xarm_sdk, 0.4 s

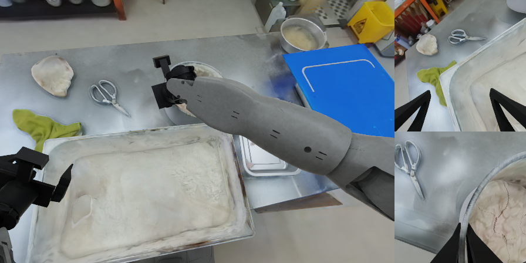R 663 -46 137, 43 21 -88, 34 -94 -6, 8. L 451 239 190, 79 -3 -62, -34 -85 -39, 89. Camera 321 -70 663, 37 -11 -92, -8 -99 8
right.set_servo_cartesian([662.5, -45.6, 137.4, -176.3, -28.5, 18.4])
right.set_gripper_position(73)
left.set_servo_cartesian([450.9, 239.3, 189.9, -147.5, -42.9, -45.5])
left.set_gripper_position(842)

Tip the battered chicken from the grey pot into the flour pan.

right.set_servo_cartesian([678.5, -36.3, 204.0, -172.2, -31.6, 19.9])
right.set_gripper_position(0)
left.set_servo_cartesian([450.9, 239.0, 189.9, -147.5, -42.9, -45.5])
left.set_gripper_position(840)
